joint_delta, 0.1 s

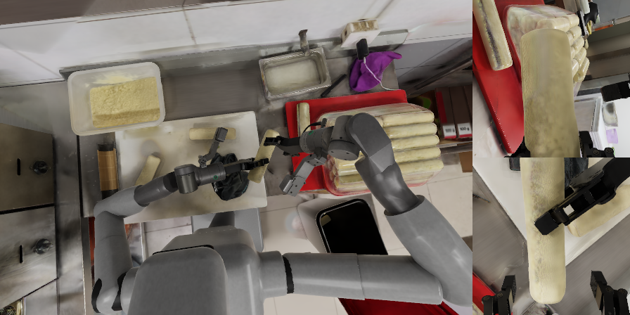R joints -4 116 13 -113 31 -38 66, 323 -236 262, 9 40 -91, 43 81 39, 70. L joints -40 25 61 -119 -131 16 36, 294 -193 197, 15 -95 -29, -21 -32 92, 43. Camera 246 -100 952, 9 -1 -100, -11 -99 0

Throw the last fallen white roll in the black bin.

R467489499472453523457494 L500500500500500500500496
